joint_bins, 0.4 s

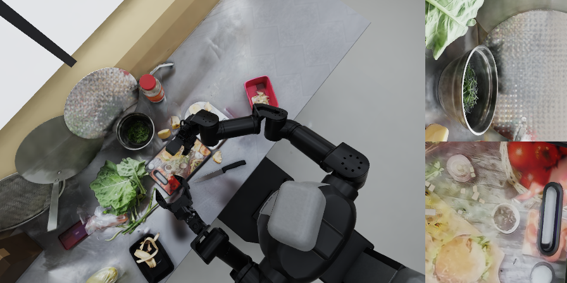R joints -61 -9 62 -70 5 46 69, 524 72 47, -1 46 -89, 100 3 1, 21. L joints 20 7 5 -140 7 40 -7, 483 217 144, 95 -16 -26, -17 -99 0, 92. Camera 341 45 1191, 8 -10 -99, -77 -63 0

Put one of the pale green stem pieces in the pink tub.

126 130 135 132 118 129 120 55 128 128 128 128 128 128 128 255
